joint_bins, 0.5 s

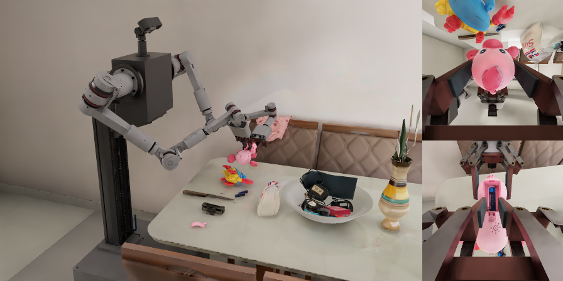R joints 139 -109 -115 -69 35 91 -39, 467 180 202, 11 62 -78, 99 -17 1, 21. L joints -117 -99 62 -83 -58 127 -93, 472 212 172, -15 -94 -29, 99 -16 0, 64. Camera 944 -1678 926, -32 88 -34, 94 34 0

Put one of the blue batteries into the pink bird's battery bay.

164 119 111 152 127 156 152 66 128 128 128 128 128 128 128 72
